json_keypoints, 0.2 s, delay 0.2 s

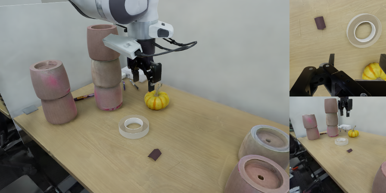R 532 -29 253, 5 3 -100, 24 97 4, 76. Camera 76 -368 556, 69 50 -52, 59 -81 0
{"arm": {"points": [526.0, -32.5, 372.4, 520.4, -75.5, 250.6, 543.3, 17.8, 254.6]}}

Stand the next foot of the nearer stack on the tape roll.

{"arm": {"points": [496.1, 39.7, 381.8, 489.5, -8.5, 262.1, 509.4, 85.1, 261.6]}}
